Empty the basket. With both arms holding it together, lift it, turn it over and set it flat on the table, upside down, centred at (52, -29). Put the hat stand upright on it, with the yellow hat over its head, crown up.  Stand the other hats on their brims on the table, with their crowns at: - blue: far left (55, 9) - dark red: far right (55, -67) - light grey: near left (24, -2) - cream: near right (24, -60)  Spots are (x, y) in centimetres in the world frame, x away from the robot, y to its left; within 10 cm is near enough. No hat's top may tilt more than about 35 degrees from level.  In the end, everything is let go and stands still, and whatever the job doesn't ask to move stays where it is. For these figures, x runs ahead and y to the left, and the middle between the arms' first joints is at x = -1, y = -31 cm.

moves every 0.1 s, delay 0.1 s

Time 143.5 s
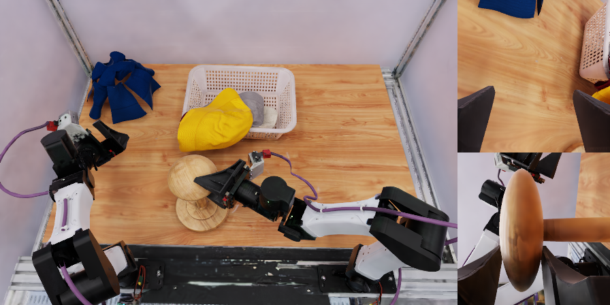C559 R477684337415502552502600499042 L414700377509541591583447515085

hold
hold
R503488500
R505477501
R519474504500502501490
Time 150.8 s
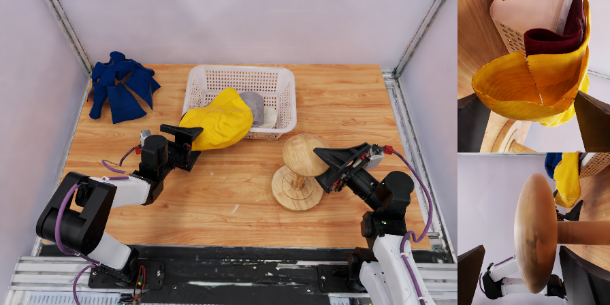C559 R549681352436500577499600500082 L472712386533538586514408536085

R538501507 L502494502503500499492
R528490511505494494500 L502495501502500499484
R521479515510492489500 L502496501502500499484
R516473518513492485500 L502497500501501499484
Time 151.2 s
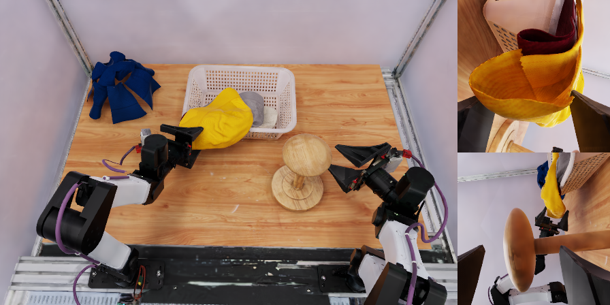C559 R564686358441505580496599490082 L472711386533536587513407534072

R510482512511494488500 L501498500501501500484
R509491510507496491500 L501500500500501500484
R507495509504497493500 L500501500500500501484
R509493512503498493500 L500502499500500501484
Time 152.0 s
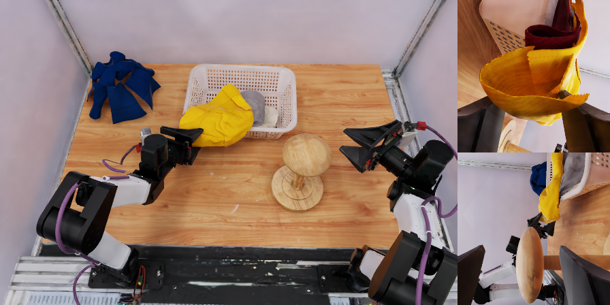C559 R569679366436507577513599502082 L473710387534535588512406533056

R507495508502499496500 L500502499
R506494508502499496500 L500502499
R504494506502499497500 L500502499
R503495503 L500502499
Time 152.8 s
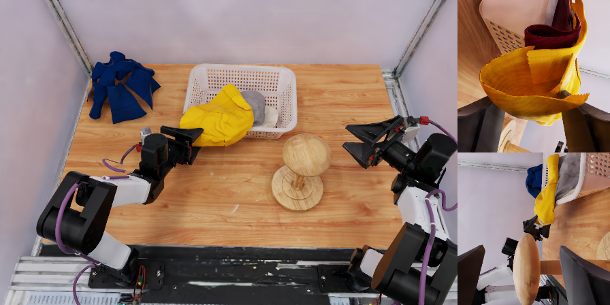C559 R571679368437508577516599502082 L473710387534535587512406533056

R501495501 L500502499
R501497501 L500502499
L500502499
L500502499
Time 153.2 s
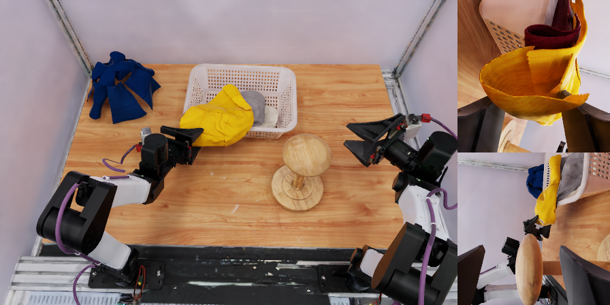C559 R571678368436508577517598504082 L473710387534535587512406533056

L500502499
L500502499
L500502499
R499496505504499493500 L498497493
R499493510508497487500 L496492488
R498490515511496481500 L495478485502500501490
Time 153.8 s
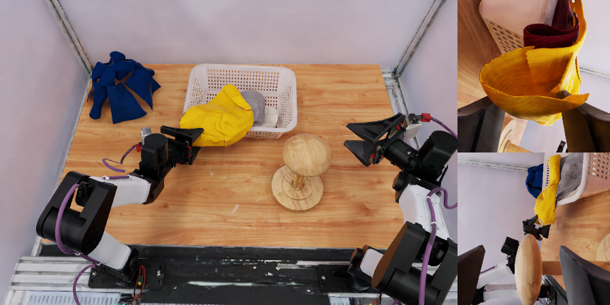C559 R572677369436508576519598505082 L473709386534535587513406533056

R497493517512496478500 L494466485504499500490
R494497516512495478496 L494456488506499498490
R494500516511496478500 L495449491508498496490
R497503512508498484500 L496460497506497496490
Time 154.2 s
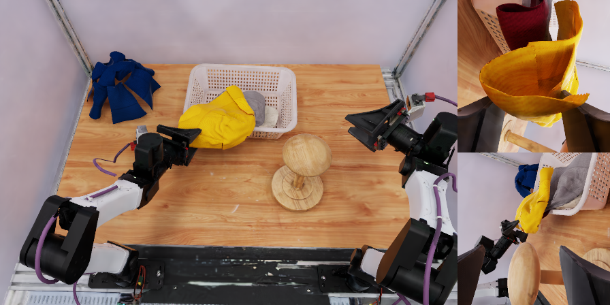C559 R571672374433510574537591521081 L471702381535535587517407531056

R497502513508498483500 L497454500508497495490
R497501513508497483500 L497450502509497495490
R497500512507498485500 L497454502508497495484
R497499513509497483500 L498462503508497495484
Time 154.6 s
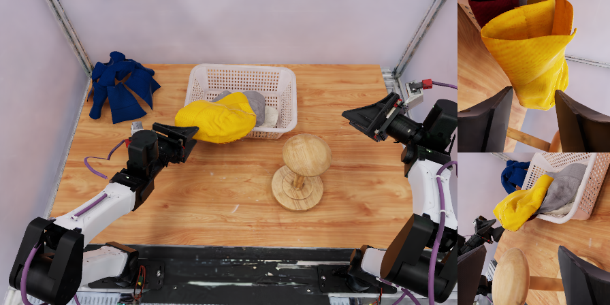C559 R571671377433514572550581531079 L471693379535532588517406528044

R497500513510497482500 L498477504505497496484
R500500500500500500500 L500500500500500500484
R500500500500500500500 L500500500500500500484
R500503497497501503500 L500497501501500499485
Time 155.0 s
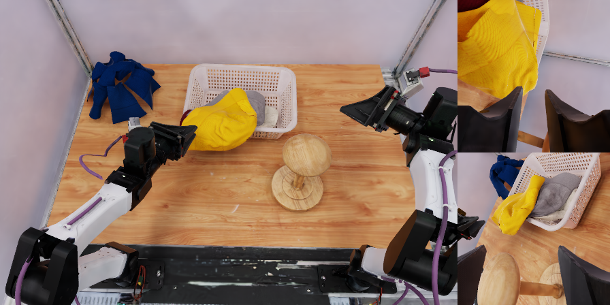C559 R571669380432516572557573537079 L471690378535532588520406527018

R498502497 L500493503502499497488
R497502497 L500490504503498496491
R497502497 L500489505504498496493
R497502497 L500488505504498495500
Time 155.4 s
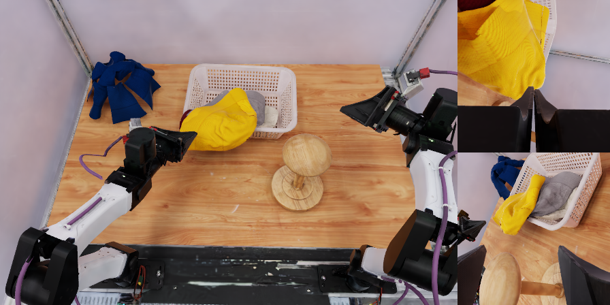C559 R571669380432516572557573537079 L471691378536534587521406528001

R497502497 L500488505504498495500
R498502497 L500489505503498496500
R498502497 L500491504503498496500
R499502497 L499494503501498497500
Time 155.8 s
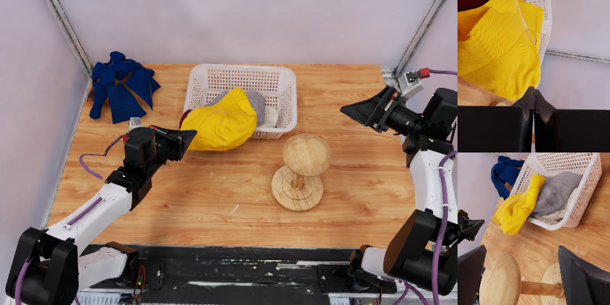C559 R571669380432516572557573537079 L471689378536531588519405526000

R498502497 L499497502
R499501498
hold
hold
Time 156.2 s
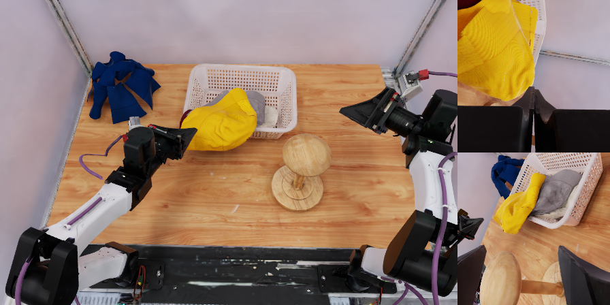C559 R571670380432517572556574536079 L471688379536529588516405525000

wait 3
R496500505505497494492 L488498494504502508514
R492499510510494488492 L477494487508504514509
R490499516514491483491 L467491481511506521515
R487498520517489480500 L461492477513508525505
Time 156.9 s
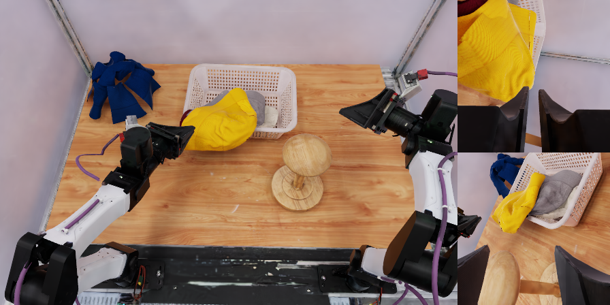C559 R570670380431517570558571540071 L468685378534526590521404520011

R489498524518489479500 L466505476510511528511
R490500524519490478500 L471517478507513529507
R490501524519490478500 L481525481505515530509
R490501525520490478500 L489526483504517529505
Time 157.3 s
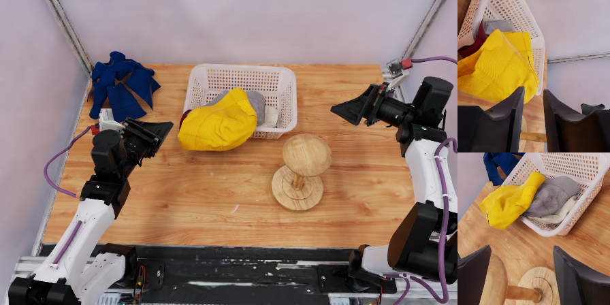C559 R565669384426518564563553557068 L455678375531519593542409504021

R491502525520490478495 L494523484505518529507
R491502525520490479495 L494519486506518528500
R491503525520490479495 L492514488509517528507
R490503524520489480500 L492509489510517527505
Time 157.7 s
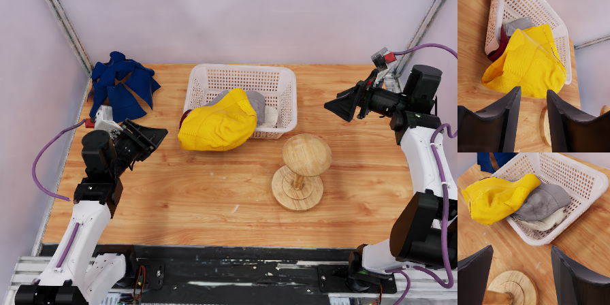C559 R561669389422520559562530572064 L450683373536522590563423494029

R489503524521489480500 L492506491512517527508
R488504523521489480500 L492503492513517526505
R488505522521489481500 L491501493514517526507
R488505522521488481500 L491500493514517526500
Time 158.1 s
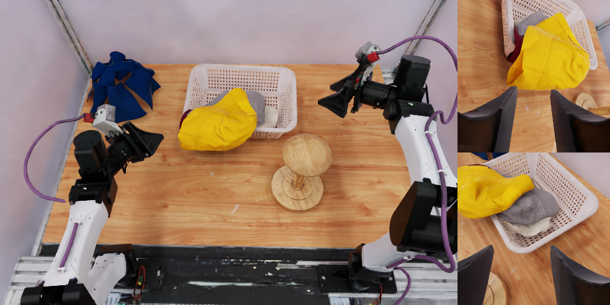C559 R557670394419523554556506583062 L446685372541523588578441479037

R488506522522488482495 L491501494514517526507
R487507521522488482495 L491502494514518525505
R484508520522487483495 L491503494514517525508
R481508521522487484500 L491503493514517524505
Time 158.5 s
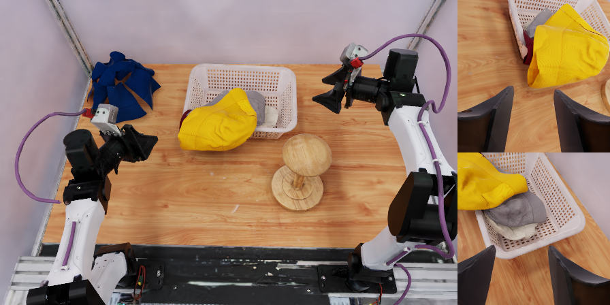C559 R554671399416525548545481588058 L442685371546522586586464464045

R478509523523486485500 L492502493514517524507
R476512523523486486500 L492501493515518524500
R474514522523486487500 L491502494515517524507
R473514521524486487500 L492503493515517523505
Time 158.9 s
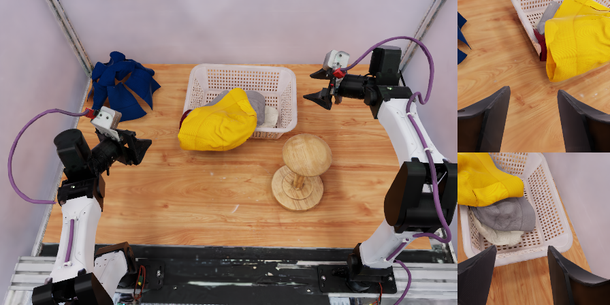C559 R547674403413527541529460587057 L437685371550521584587490451052

R471513520525485488500 L492503493515517523507
R470511521527485489500 L493502493516518522505
R470511522528485490500 L493502493516518522507
R470512521528485490500 L493502493517518521505
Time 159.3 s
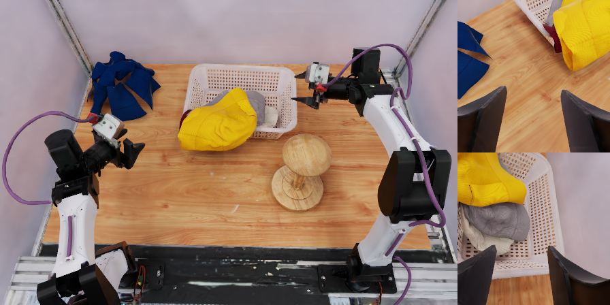C559 R539679407410528533512442581057 L432686371554521581580517442060

R469511521529485491500 L494502492517517521507
R469510520529484492500 L494501492517517520505
R468510519529484493495 L499500492512514514500
R468511519529484494495 L504500493508512508500
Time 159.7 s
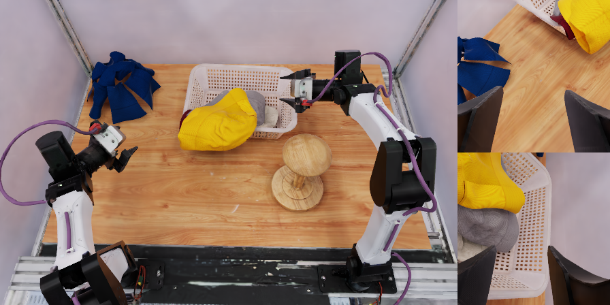C559 R531684410408529527496426567056 L427687371558521579567542439067

R468514516528484495500 L508501492503509503500
R469517514526484496500 L508501492501507500500
R472519511522486497500 L507501493499505498500
R476519510517488498500 L506501493499505497500
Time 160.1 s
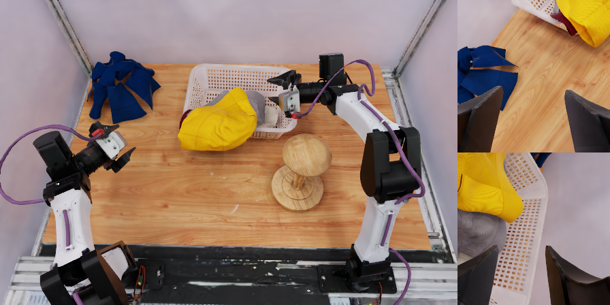C559 R523691414407530521483414549052 L427686371561521577560550438067

R480517507514490499500 L505501494499504497500
R485509506511492500500 L504501495499503498500
R486507505509493500500 L503501497
R487507504507494501500
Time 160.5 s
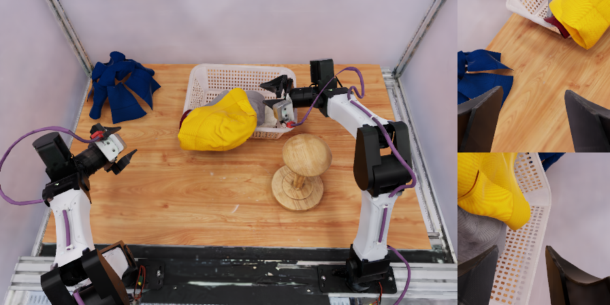C559 R519697415406530517478410538052 L429687370564520574559548435067

R486508504506494501500
R486510503505494501500
R487511503505494500500
R487510503505494500500
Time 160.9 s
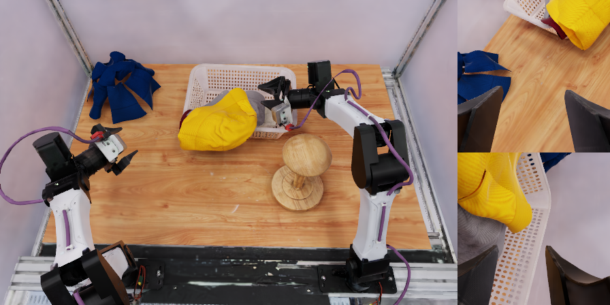C559 R518699416406530516477409534052 L429687369565520573559548435067

R487510503505494500500
R488507502504495501500
R490505502503496501500
R491502502502496501500
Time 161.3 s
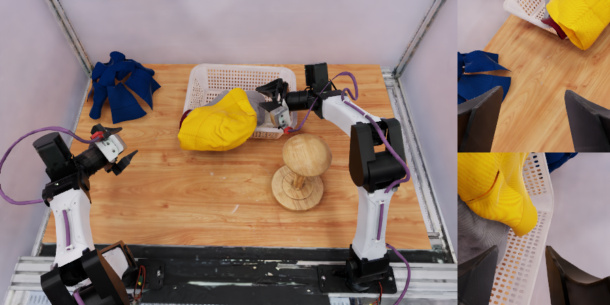C559 R517701416406531515475408532052 L429687369565520573559548435067

R491502501502496501500
R491503501501496501500
R491503501501497501500
R493503501500497501500
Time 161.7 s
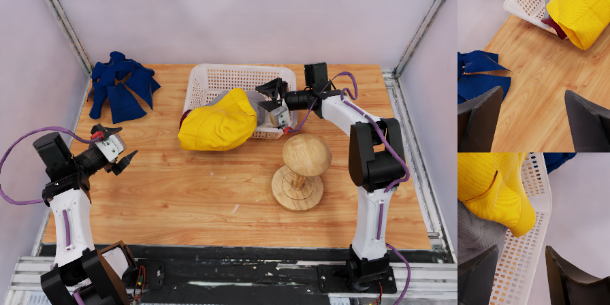C559 R516701417406530514475408529052 L429687369565520573559548435067

R495502499
R498499500
hold
hold
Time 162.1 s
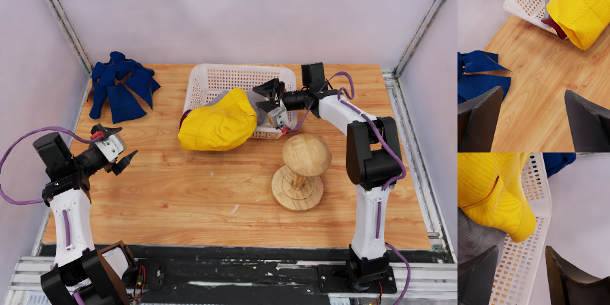C559 R514702417405529512475407528052 L429687369565520573559548435067

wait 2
R496504500
R492507500
R487508500
R483509501
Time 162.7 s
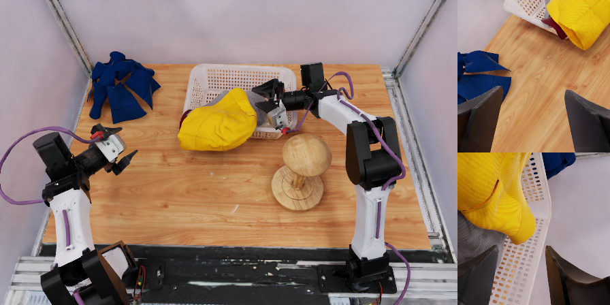C559 R513702416405529511475407528052 L429687369565520573559548435067

R482508503
R483506504499503499500
R485504506499504499500
R486501505499503499500
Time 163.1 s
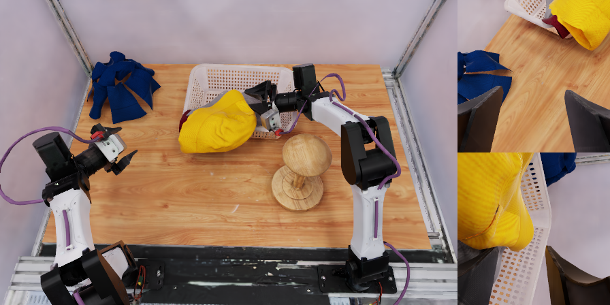C559 R508703415405529509475407528052 L429687369564520574559548435067

R486500505500503499500
R490500505
R491500504
R490501504
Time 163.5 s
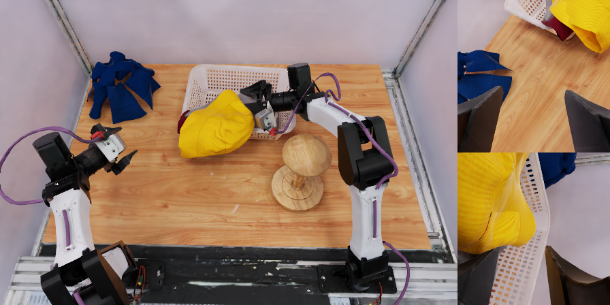C559 R505703416405529510475407528052 L429687369564520574559548435067

R489500504
R488500504
R490501503
R493502503
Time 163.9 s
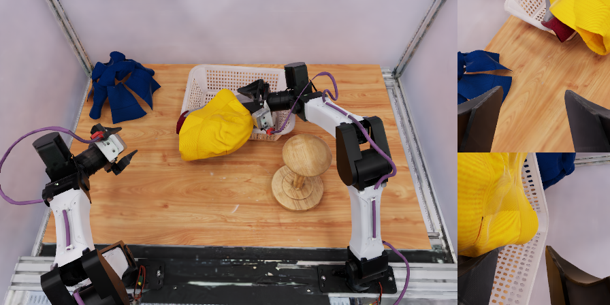C559 R503702416405529510475407528052 L429687369564520574559548435067

R496502503
R497503504
R497503504499503500460
R498503503499502500460
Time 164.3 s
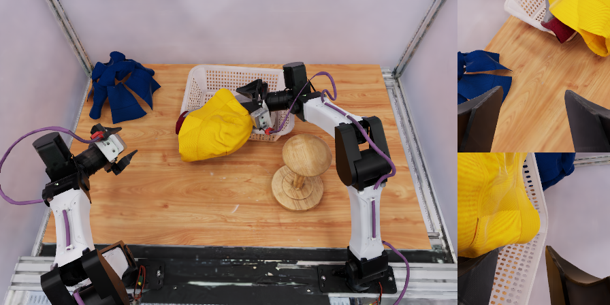C559 R502702416405529510475407528046 L429687369564520574559548435067

R499502503500502500461
R501501503500502499487
R503501503500501499494
R503501502
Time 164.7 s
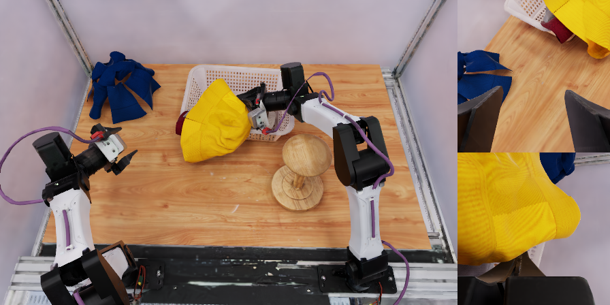C559 R501702416405529511475408529000 L429687369564520574559548435067

R503501501
R503500501
R503499501
R503500501
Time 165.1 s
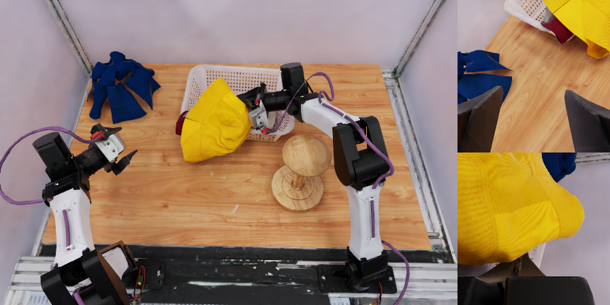C559 R501703416405529511475408529000 L429687369564520574559548435067

R503500501
R502501500
hold
hold
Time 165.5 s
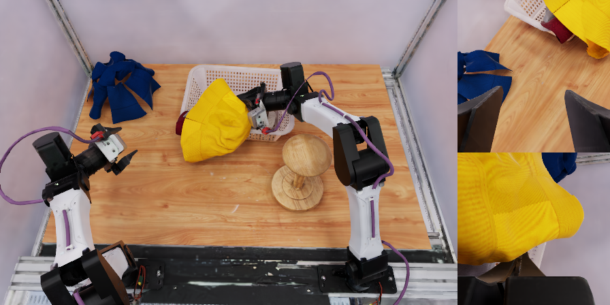C559 R501703416405530511475408529000 L429687369564520574559548435067

hold
R512497501
R524493502
R531489501498502501514
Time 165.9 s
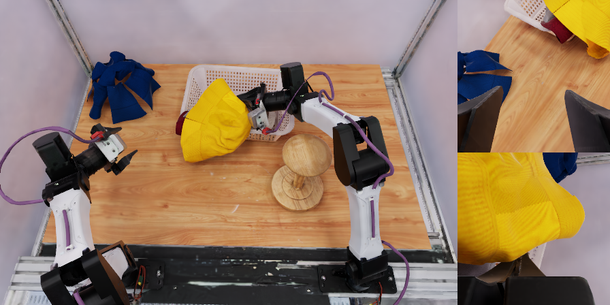C559 R501703416405530511474408529000 L429687369564520574559548435067

R534482499496502503506
R524477493490504506507
R514472487485506508500
R508469483481508510505
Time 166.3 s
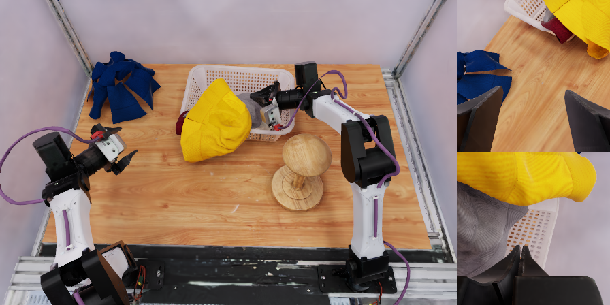C559 R512705420406532516476410537004 L429687369564520574559548435067

R506466482479510511505
R506465485479511512506
R507468487478512512500
R506471489478512512506
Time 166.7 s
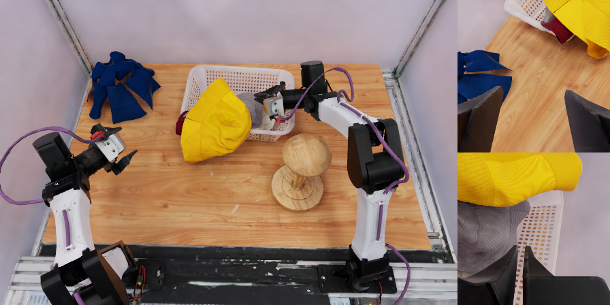C559 R515701416406529519486419557010 L429687369564520574559548435067

R506473490477512512500
R505476493477511511507
R505477494476510511500
R505479495476510510507
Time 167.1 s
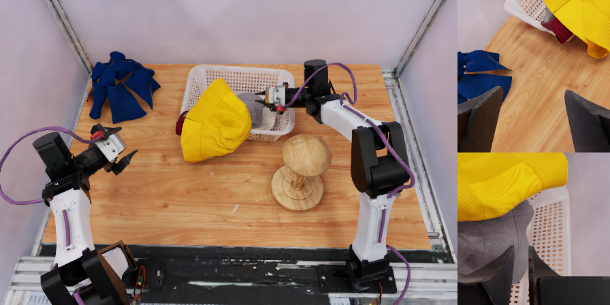C559 R515698414406525521499434575017 L429687369564520574559548435067

R505479495475509510500
R504477496476508510507
R503475497476508511500
R502474498477508511506
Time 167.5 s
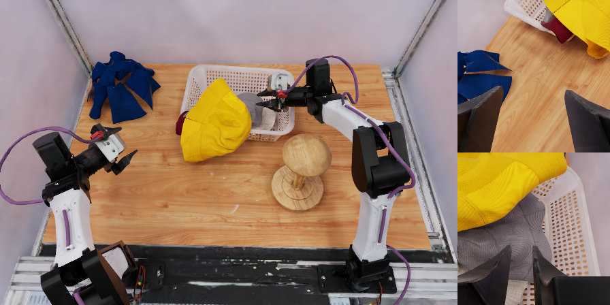C559 R516699413406525522510457590025 L429687369564520574559548435067

R501474498476507511500
R500475499477507511507
R499476499477506511505
R499481498475506511507
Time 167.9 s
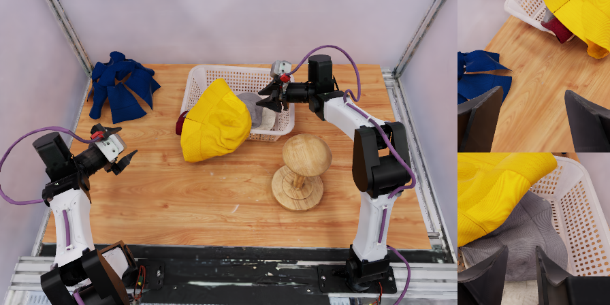C559 R516696412406523524519481596032 L429687369564520574559548435067

R499484498475505511500
R498487499474505511507
R498489499474505511500
R497492499473505511507
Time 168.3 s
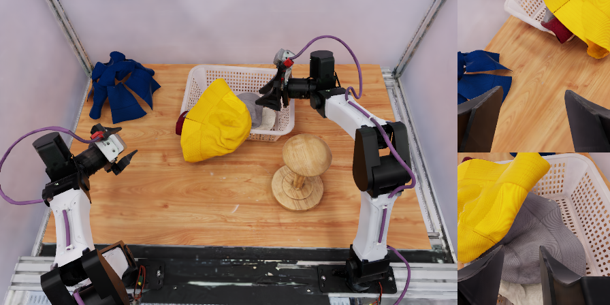C559 R516694412406522525527506596040 L429687369564520574559548435067

R497492499474504511500
R497491500474504512506
R497490500475504512500
R496490500475504512505
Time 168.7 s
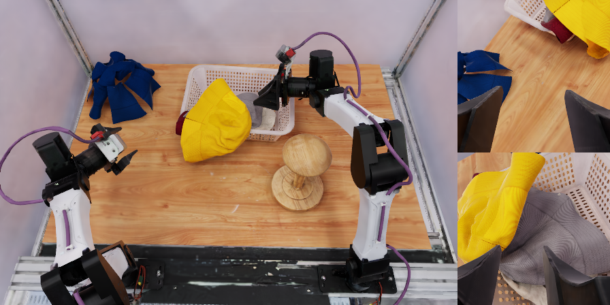C559 R515695411405521524531534589047 L429687369564520574559548435067

R495489500475503511500
R493489500476503511500
R492489500476503511500
R491491499475502511500
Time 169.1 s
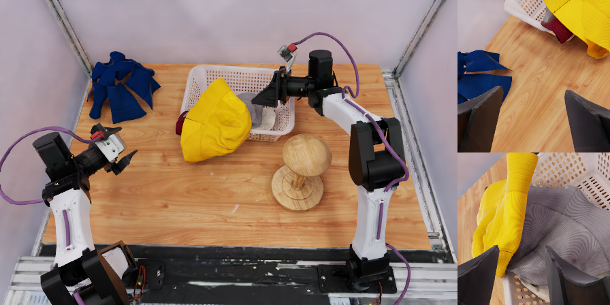C559 R514695411405520524531561573051 L429687369564520574559548435067

R490492499475502512500
R489492500475502511500
R489492500475502511500
R488491499476502511505
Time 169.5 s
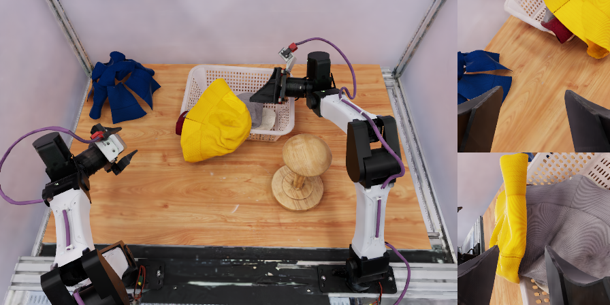C559 R513696412405519524529578555051 L429687369564520574559548435067

R486491499478501511505
R487490498484500509500
R486490497484499509500
R485490497483499509500
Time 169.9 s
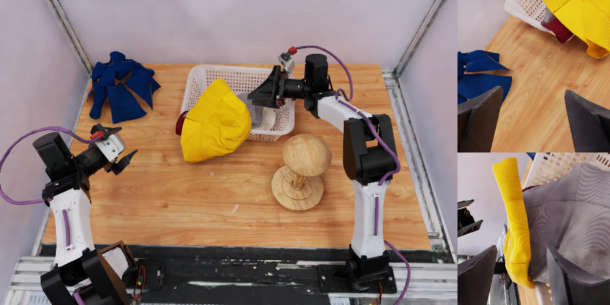C559 R511697412404517524525591533055 L429687369564520574559548435067

R487489497487499508500
R489489497493499506500
R492489497498498504500
R493489497501498503500
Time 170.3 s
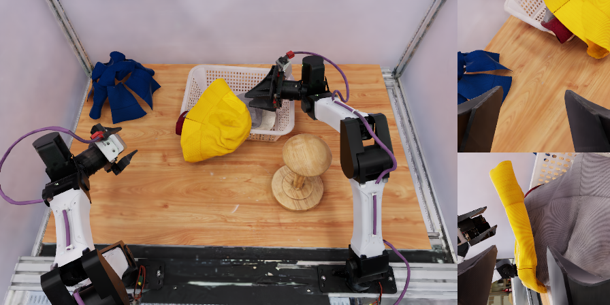C559 R509697412404516523520596518055 L429687369564520574559548435067

R494490497503498503500
R494490497503498503500
R494491497503498502500
R496494497503498501500
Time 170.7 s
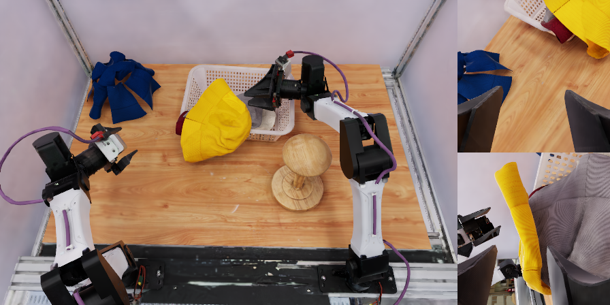C559 R508695412404514523519597518055 L429687369564520574559548435067

R498496498
R500497500
R501498501
R501498501
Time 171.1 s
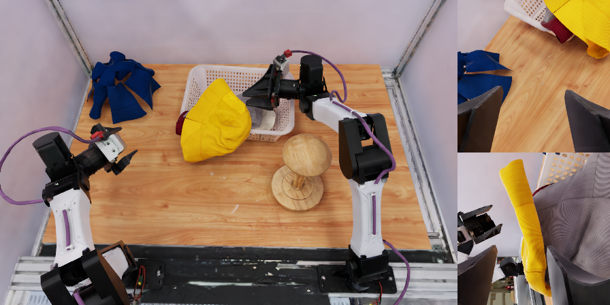C559 R507694412403513521517596520055 L429687369564520574559548435067

R501498501
R501499501
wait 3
R492502501500500497500
R482504501499500495500
R474506502498501494500
R469513502496501493500
R477520502494502494500
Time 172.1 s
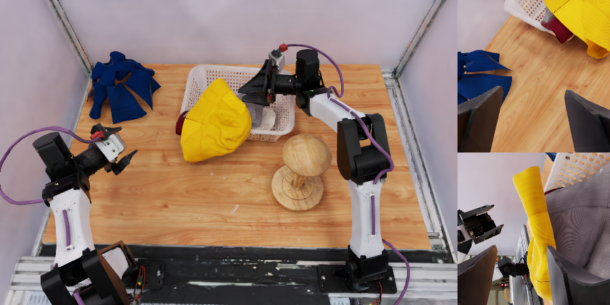C559 R502690412403514520518595525055 L429687369564520574559548435067

R482524505493503495500
R485525505492503495500
R483521505493503496500
R484518502494502497500
